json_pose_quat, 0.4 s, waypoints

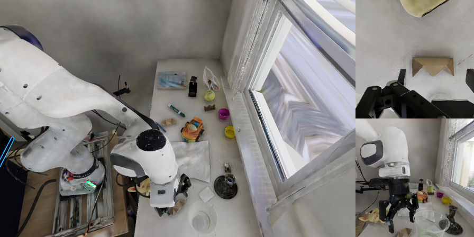R 357 -315 37, 11 -23 -97, 90 43 0, 83. Camera 311 -471 720, 19 60 -77, 95 -31 0
{"arm": {"position": [0.357, -0.315, 0.037], "rotation": [0.109, 0.529, 0.838, -0.070], "gripper": 0.083}}

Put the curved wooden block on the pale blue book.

{"arm": {"position": [0.359, -0.320, 0.011], "rotation": [0.108, 0.534, 0.835, -0.072]}}
